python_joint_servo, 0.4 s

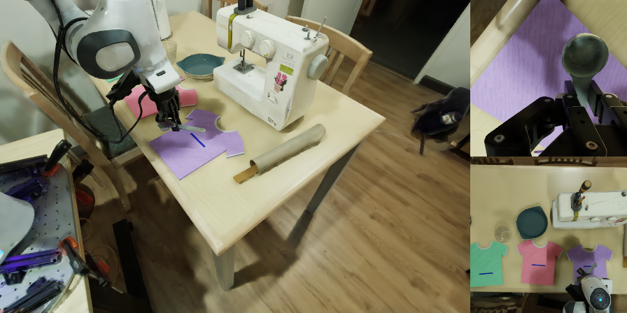R joints 35 16 -19 -147 5 168 51, 457 102 65, 10 -5 -99, 61 80 2, 18. Camera 351 -428 552, 32 53 -78, 86 -50 1
arm.servo_j([0.612, 0.286, -0.336, -2.566, 0.079, 2.924, 0.884])
arm.gripper.move(0.018)

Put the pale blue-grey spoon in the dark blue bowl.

arm.servo_j([0.704, 0.344, -0.333, -2.419, 0.032, 2.824, 0.942])
arm.gripper.move(0.000)
